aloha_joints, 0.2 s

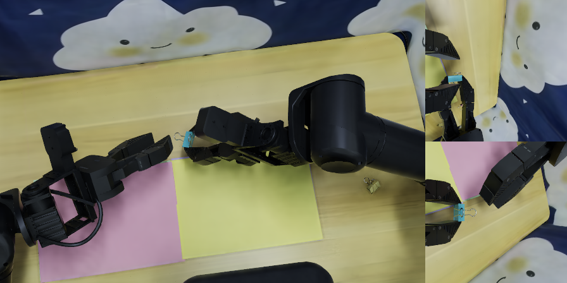R joints -43 -39 50 -129 -72 74 -11, 364 32 102, 22 57 -79, 93 -36 1, 30. L joints 11 35 13 -133 103 67 26, 363 101 143, 45 -70 -56, -34 -71 62, 46. Camera 156 25 1018, 22 -3 -98, -13 -99 0
[0.192, 0.612, 0.229, -2.325, 1.806, 1.166, 0.454, 0.42, -0.758, -0.684, 0.873, -2.258, -1.256, 1.291, -0.186, 0.27]

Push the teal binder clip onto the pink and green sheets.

[0.193, 0.611, 0.229, -2.326, 1.804, 1.166, 0.454, 0.43, -0.766, -0.673, 0.899, -2.241, -1.283, 1.265, -0.234, 0.17]
